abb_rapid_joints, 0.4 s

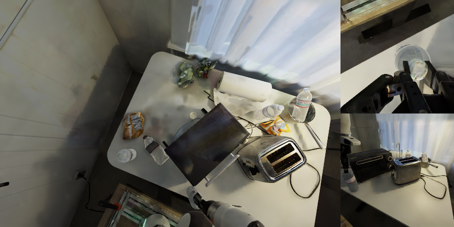R joints -10 -35 -14 -163 -6 115 7, 245 -95 189, -20 13 -97, 39 92 4, 27. Camera 415 122 898, 19 10 -98, 43 -90 -1
MoveAbsJ [-10.1,-35.4,-13.6,-162.9,-6.5,115.1,6.6], vmax, fine, tool0;
g_MoveTo 26.6;

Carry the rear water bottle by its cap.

MoveAbsJ [-10.4,-33.4,-13.3,-161.3,-8.6,116.0,6.9], vmax, fine, tool0;
g_MoveTo 0.0;
